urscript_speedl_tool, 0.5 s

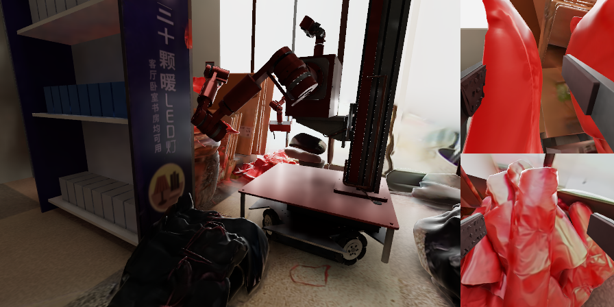R 417 265 1788, 22 77 60, 94 0 -34, 94. L -104 -92 1271, -4 14 99, 1 99 -14, 57. Camera 626, 0 22 98, 100 -1 0

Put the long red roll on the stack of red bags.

speedl(in_tool([-0.114, 0.000, 0.050, 0.01, -0.09, 0.01]), a=5) # right
rq_move(0) # right
speedl(in_tool([0.000, 0.000, 0.000, 0.00, 0.00, 0.00]), a=5) # left
rq_move(210) # left
